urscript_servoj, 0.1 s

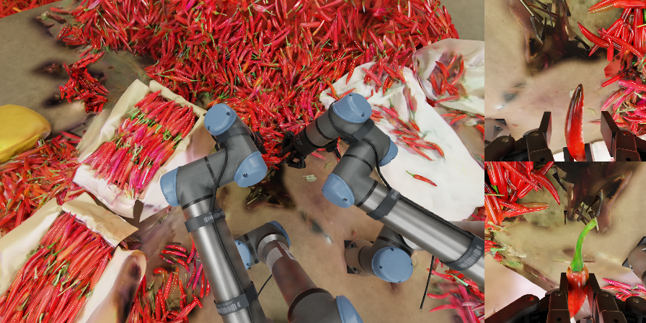R joints -36 -86 -102 -66 110 129, 341 122 320, -13 41 -90, -95 -30 0, 19. L joints -64 -65 -110 -107 68 -62, 336 185 323, 0 -42 -91, 100 0 0, 48. Camera 98 248 1024, 31 2 -95, 4 -100 -1
servoj([-0.6303, -1.5083, -1.7792, -1.1515, 1.9198, 2.2452]) # right
rq_move(199) # right
servoj([-1.1130, -1.1328, -1.9222, -1.8615, 1.1915, -1.0868]) # left
rq_move(114) # left

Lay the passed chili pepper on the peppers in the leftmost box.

servoj([-0.6220, -1.5177, -1.7710, -1.1478, 1.9176, 2.2539]) # right
rq_move(200) # right
servoj([-1.1407, -1.1284, -1.9514, -1.8258, 1.1857, -1.1158]) # left
rq_move(116) # left
